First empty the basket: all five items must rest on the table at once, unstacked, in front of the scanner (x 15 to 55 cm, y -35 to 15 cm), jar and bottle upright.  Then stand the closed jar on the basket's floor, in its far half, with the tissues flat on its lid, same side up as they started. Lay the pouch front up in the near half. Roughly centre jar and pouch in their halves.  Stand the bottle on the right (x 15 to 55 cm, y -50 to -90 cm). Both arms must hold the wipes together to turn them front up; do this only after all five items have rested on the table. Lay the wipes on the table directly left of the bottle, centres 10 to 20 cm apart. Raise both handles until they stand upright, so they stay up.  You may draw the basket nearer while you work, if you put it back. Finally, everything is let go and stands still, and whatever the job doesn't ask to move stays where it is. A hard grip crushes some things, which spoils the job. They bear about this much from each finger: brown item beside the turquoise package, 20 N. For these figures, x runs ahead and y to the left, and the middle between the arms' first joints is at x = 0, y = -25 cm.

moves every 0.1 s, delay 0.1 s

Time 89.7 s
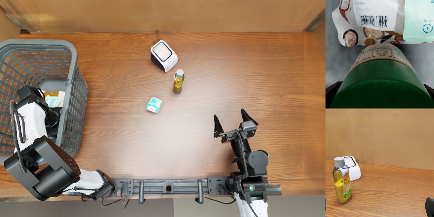C571 R558675309479500598598500521098 L395706303492600499503501600070

L499499500500500501488
L499499500500500500494
L499499500500500500494
L499493500500500501494
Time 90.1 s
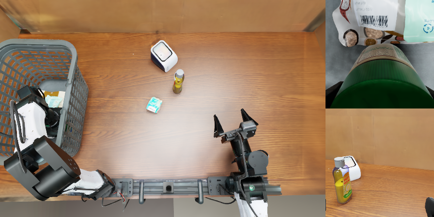C571 R558675309479500598598500521098 L395706303492600499503501600068

L499487500500500501504
L498487501
L496488504
L494488507503500503500
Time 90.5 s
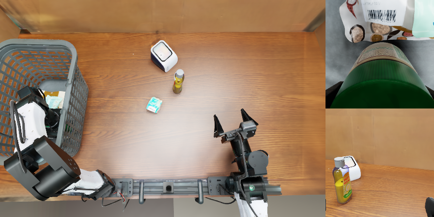C571 R558675309479500598598500521098 L396706302494600497503504600068

L494488507503500503500
L494488507503500503500
L494488508503500502500
L495490506503500502500
L498494504
